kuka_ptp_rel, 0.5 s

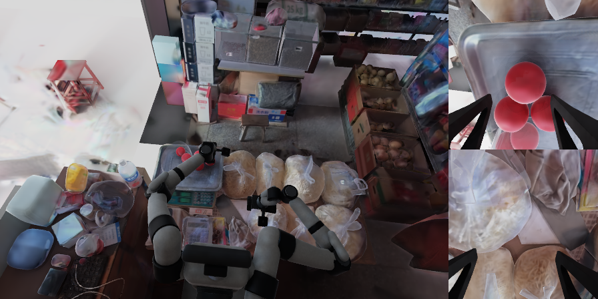R joints -4 73 -6 -141 -22 -51 -91, 308 -178 184, 0 4 -100, 1 100 4, 89. L joints -53 20 -51 -78 -31 40 -76, 587 97 183, 17 1 -99, -99 1 -17, 68. Camera -113 -14 1318, 55 3 -83, 8 -100 2

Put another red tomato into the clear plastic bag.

L: PTP_REL {A1 3.55, A2 -4.25, A3 1.80, A4 7.76, A5 -2.71, A6 -4.14, A7 3.62}
L: GRIP(68.6)
